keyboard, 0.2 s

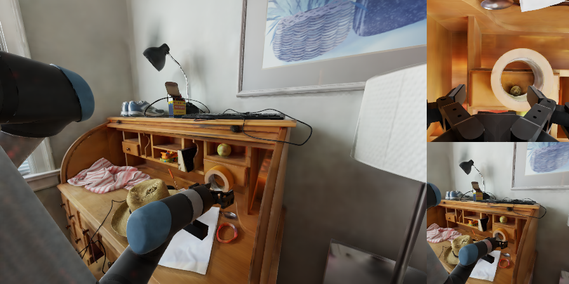R 26 264 450, 52 21 83, -85 0 53, 85. Camera 436, 0 19 98, 100 -1 0

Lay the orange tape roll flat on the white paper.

> d3 f1 w4 x35
